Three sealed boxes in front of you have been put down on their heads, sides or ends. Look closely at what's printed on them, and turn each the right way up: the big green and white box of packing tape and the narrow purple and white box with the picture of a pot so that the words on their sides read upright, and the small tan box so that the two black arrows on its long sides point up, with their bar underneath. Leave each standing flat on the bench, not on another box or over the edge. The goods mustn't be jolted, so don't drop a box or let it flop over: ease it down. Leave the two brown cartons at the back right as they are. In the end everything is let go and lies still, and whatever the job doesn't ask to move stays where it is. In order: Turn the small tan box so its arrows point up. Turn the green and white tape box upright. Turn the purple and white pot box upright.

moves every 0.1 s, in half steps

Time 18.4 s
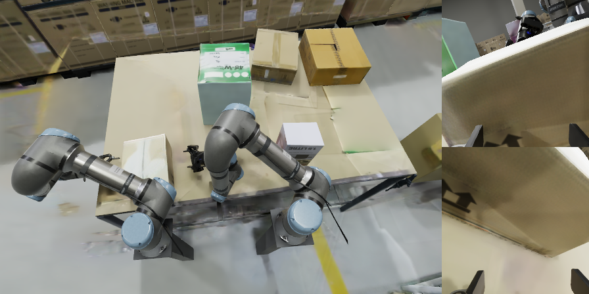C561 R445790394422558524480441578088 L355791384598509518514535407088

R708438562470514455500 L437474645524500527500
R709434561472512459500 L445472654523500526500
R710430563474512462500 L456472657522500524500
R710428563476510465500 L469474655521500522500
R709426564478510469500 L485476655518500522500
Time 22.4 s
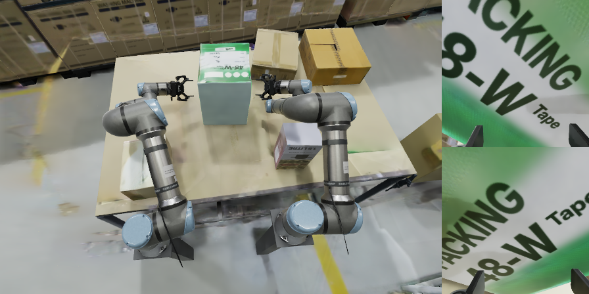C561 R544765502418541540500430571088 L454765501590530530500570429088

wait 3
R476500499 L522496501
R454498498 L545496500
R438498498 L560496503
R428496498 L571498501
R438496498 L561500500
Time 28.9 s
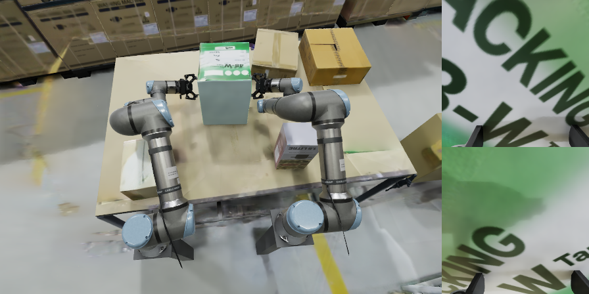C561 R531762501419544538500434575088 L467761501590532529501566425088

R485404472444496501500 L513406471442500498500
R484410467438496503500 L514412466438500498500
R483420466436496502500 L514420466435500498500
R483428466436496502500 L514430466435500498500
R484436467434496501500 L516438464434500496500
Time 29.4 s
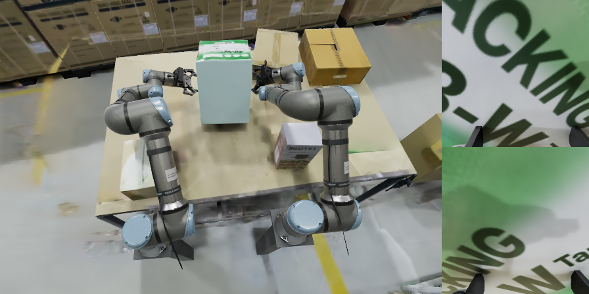C561 R531752497419554522500462592088 L466751496590540518502538408088

R486448466434496501500 L516452464434500496500
R486458466434496501500 L517462463434500496500
R486470466433498502500 L517474463434500496500
R484480467434498503500 L516484464432500497500
R484492467434498503500 L516500464432500497500
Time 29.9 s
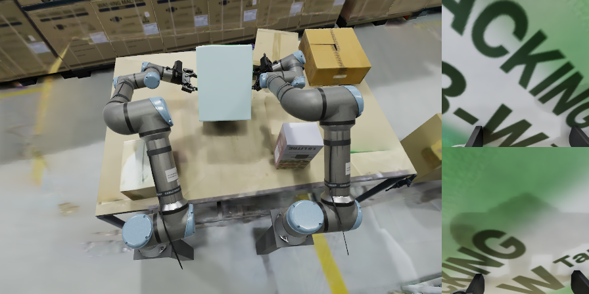C561 R530749493419559501499496600088 L466747491590543505503504400088

R484504467434498503500 L516514464432500497500
R486518469437498501500 L517522466437500497500
R488522472443498503500 L518528468441500496500
R487522475449498501500 L518528472448500497500
R487526480454498502500 L517532475454502498500
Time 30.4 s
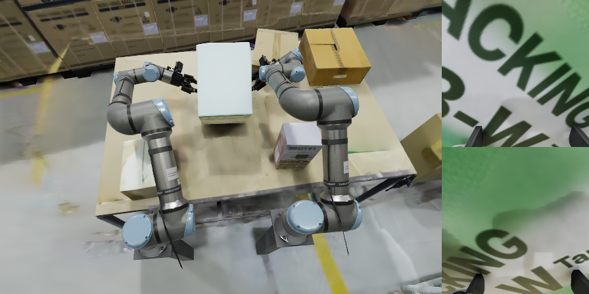C561 R530753488419556483499528596088 L466752487591541492504472404088

R487528482459498502500 L517534478458502497500
R487530482462498503500 L518536480461502498500
R486530485466498502500 L517534482466500498500
R487530487469500503500 L517534482467500497500
R487532487471500502500 L517536482470500497500
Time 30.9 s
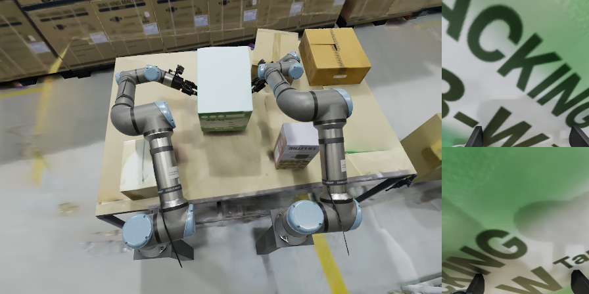C561 R530759485420552471498547588088 L466758484591538484503454411088

R486534490471500502500 L517536485470500497500
R486534490472500503500 L517536485470500497500
R488532491473500502500 L517534485473500498500
R488530491476500503500 L516532488476500499500
R489526493479500501500 L516530488480500498500
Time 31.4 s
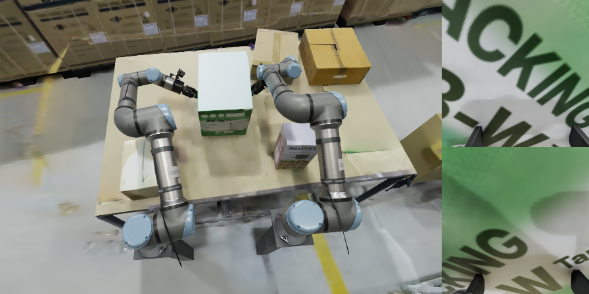C561 R530765483420547464498559581088 L466764482591535479504441419088

R490524495482500502500 L515526491482500497500
R490520495485500502500 L515522491485500498500
R491518496487500501500 L515520493485502498500
R489516497488500503500 L515518493487502498500
R490514499489500502500 L513514494487502498500
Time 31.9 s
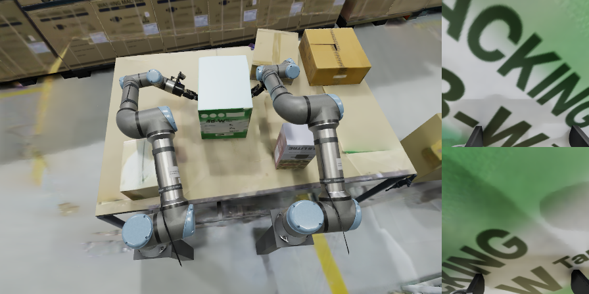C561 R530769482420545460498565576088 L466769481592532476503435424088

R490512499489500502500 L515512493490500499500
R490510499492500503500 L513510494490500499500
R490508499492500503500 L513510494492500498500
R491506501492500503500 L514508496492500498500
R491504501494500501500 L512506497494500499500
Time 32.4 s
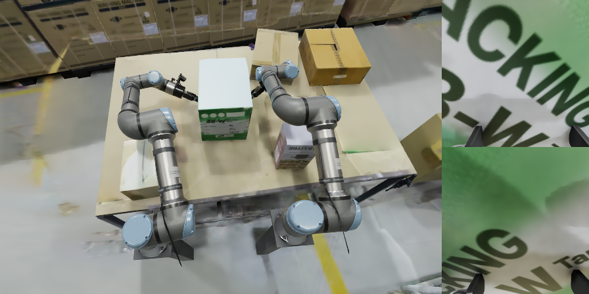C561 R530772482420542457498569572088 L466771480592531475503431427088

R491504501 L512504497494500499500
R493504500494500501500 L512504497
R493504500 L511504495494500499500
R493504500 L510504496
R494502501 L511504498
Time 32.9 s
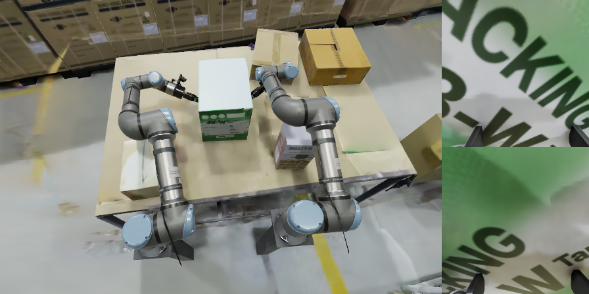C561 R530773482420541456498571570088 L466772480592530474503430429088

R494502501 L508504497
R497504502 L508506497
R497504502 L508508497
R497506502 L508508497
R497506502 L508510497
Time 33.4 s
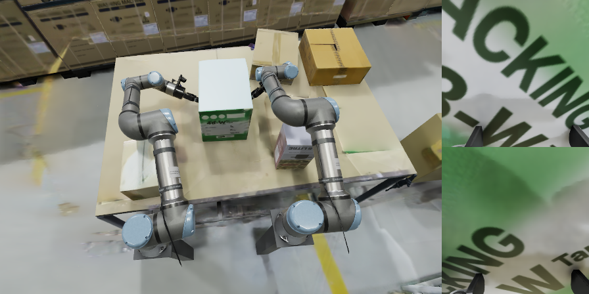C561 R530774482420541456498571570088 L466773480592530474503429429088

R497508502 L506510499
R497508502 L506512499
R498508501 L506510499
R497506499 L506508499
R497506499 L506506499
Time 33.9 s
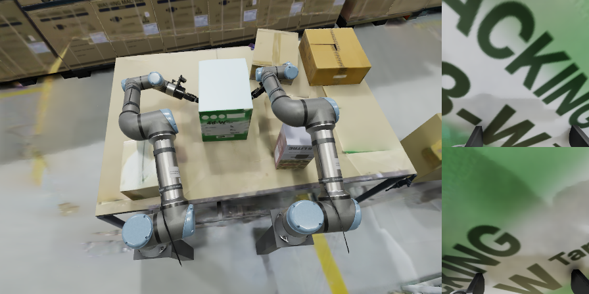C561 R530774482420541456498571570088 L466774480592530474503429429088

R496504500 L506506499
R497504499 L506504499
R497504499 L506504499
R497504499 L506502499
R497502499 L506502499
R497502499 L506502499
R497502499 L506502499
R497502499 L506502499
R497502499 L506502499
R506502499 L496502498
R516502499 L486502497
R540502501 L463502497
R562502502 L440502495
R580500500494506501500 L433500490504498507500
R588500497488510503500 L433500483510496513500
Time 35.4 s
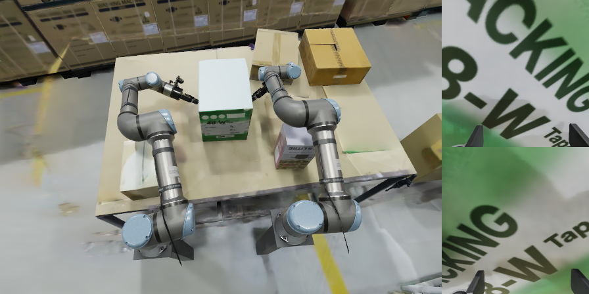C561 R536775482420540456498572570088 L461775479592530474503429429088

R600498483478516506500 L439500451517494520500
R610498469472520508500 L443496420524492527500
R622496450466524509500 L450496373527492533500
R633498434463526509500 L457494336529492536500
R639496421460526508500 L471494304532494537500
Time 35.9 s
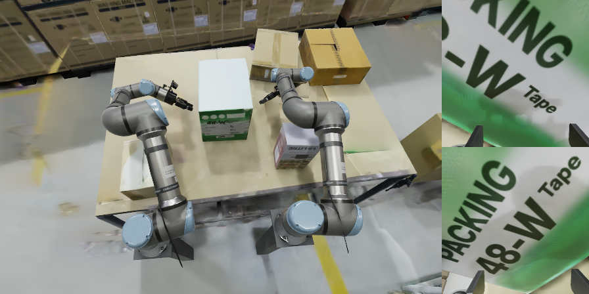C561 R553775476414531459502581558088 L453775466587545481515439422088

R641490413461528510500 L482494285532494537500
R646490405463528509500 L501492274533496534500
R648492401463528509500 L515492270533498531500
R654492395463528509500 L538490272534500528500
R659492392463528509500 L555490278535502526500
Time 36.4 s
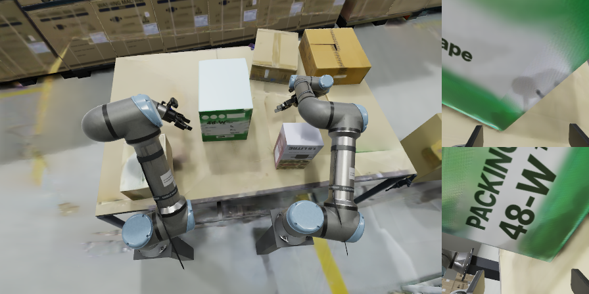C561 R575775462408520467505591540088 L453774433578562492525457413088

R666492385463528509500 L585490292537506522500
R672492379463528509500 L610490305538508519500
R672492375466528509500 L644490333538512512500
R668494372468526508500 L669490358539514506500
R655494371472526508500 L692492393538518497500
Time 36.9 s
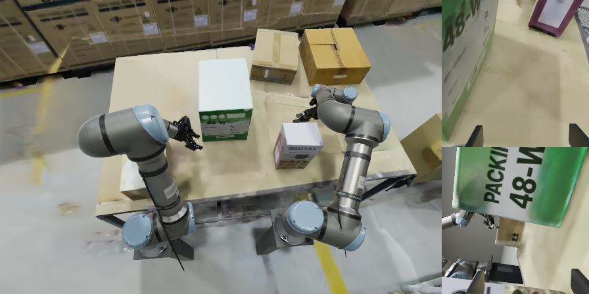C561 R600775445403510477505597522088 L471773406572569501524477406088

R644494371474524507500 L708492418540518492500
R623496372478522506500 L720496446538520486500
R609496372480520505500 L727498463537520480500
R590496371483518506500 L731502477535520476500
R574498372484516505500 L733504485534520472500
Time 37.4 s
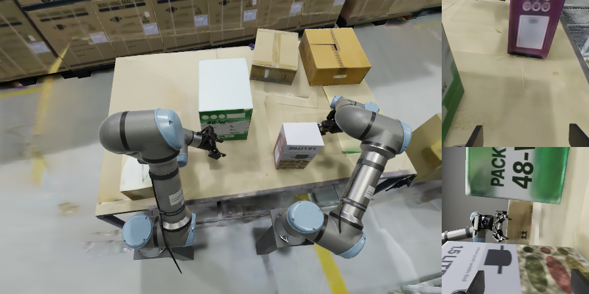C561 R618775425401505487504599510088 L504773398577563507513494401088

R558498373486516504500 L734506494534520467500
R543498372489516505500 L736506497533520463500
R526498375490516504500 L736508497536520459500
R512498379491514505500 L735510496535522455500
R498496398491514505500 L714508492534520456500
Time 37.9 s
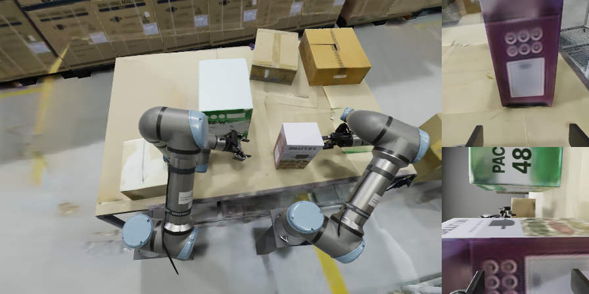C561 R624775407400502495502600503088 L539774399589546509504511401088

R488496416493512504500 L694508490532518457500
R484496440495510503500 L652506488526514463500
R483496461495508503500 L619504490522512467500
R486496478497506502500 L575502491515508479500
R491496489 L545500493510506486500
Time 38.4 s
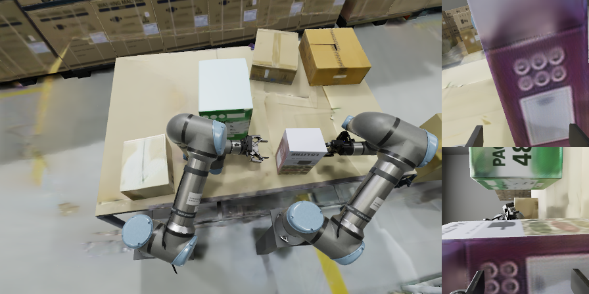C561 R621775398400500499500600500088 L561775398596528507500524403088

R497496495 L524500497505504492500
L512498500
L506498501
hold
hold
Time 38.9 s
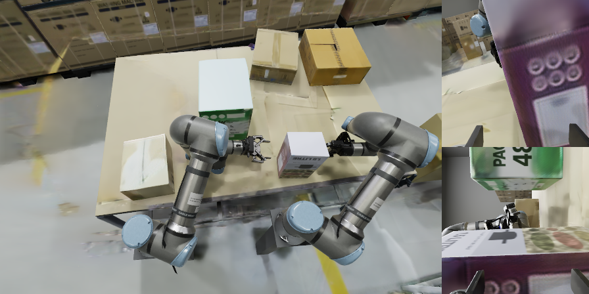C561 R621774397400500500500600499088 L563775398597525506499525403088

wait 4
R492502486 L512500485
R485500472 L527500471
R476500458 L540500459
R473500449 L548500449
R471500442 L552500444
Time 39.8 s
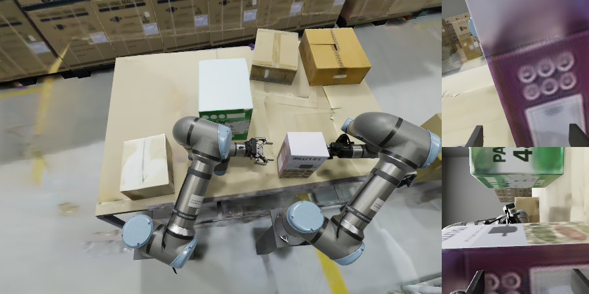C561 R619774393400500501500600499088 L567775394597525506499525403088

R470500441 L556500442
R470500448500502500500 L556500446
R472500454 L556500454
R476500468 L547500469
R480500479 L537500480
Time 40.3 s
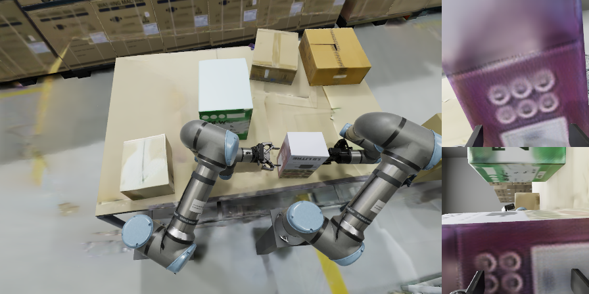C561 R615774386400500501500600499088 L575775387597525506499525403088

R487500487 L525500487
R491500494 L515500493
R495500496 L508500497
L503500498
hold
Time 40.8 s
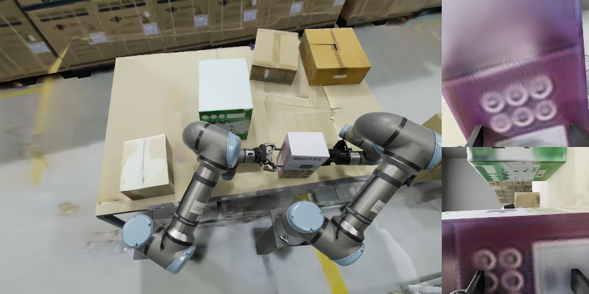C561 R613774385400500501500600499088 L578775386597525506499525403088

hold
hold
hold
L502500499
R498500501
L503500501
R497500502
L503500501
R496500500 L503500501
L504500500
L504500500
hold
R497500499
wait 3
R497490499 L502488499
R497478499 L502476499
R498478501 L502478499
R497482499 L502478499
